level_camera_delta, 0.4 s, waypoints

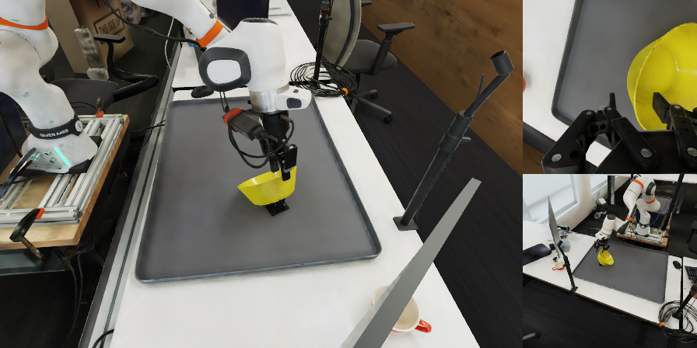R 47 514 520, 15 95 -26, -48 30 83, 50. Camera 674, 0 71 71, 100 0 0

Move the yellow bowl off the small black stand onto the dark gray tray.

R502529494500500500501
